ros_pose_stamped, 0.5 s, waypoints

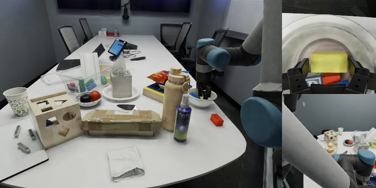R 376 -306 37, -10 -9 -99, -64 77 0, 60. Camera 192 551 437, 51 -75 -43, -82 -57 2
pose: {position: {x: 0.3765, y: -0.3061, z: 0.0374}, orientation: {x: 0.338, y: -0.939, z: 0.025, w: 0.063}}
gripper: {position: 0.0598}

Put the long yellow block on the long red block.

pose: {position: {x: 0.3762, y: -0.3061, z: 0.0361}, orientation: {x: 0.338, y: -0.939, z: 0.027, w: 0.063}}
gripper: {position: 0.0117}
